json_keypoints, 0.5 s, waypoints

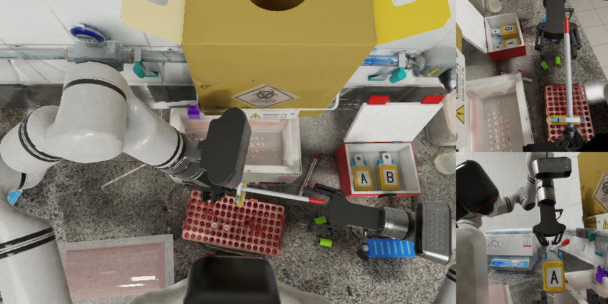R 212 -156 260, 20 98 -8, 98 -20 0, 59. L 246 9 295, -8 -39 -92, -98 20 0, 8. Camera 149 5 845, 29 0 -96, 1 -100 0
{"right": {"points": [188.7, -272.9, 269.8, 173.4, -147.8, 260.3, 251.1, -163.4, 260.4]}, "left": {"points": [255.7, 55.5, 405.4, 232.7, 11.5, 295.3, 259.9, 5.9, 295.4]}}

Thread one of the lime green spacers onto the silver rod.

{"right": {"points": [197.0, -312.2, 245.8, 176.2, -192.5, 218.2, 242.3, -198.9, 220.6]}, "left": {"points": [255.9, 55.5, 405.4, 236.5, 10.7, 295.3, 256.1, 6.7, 295.3]}}
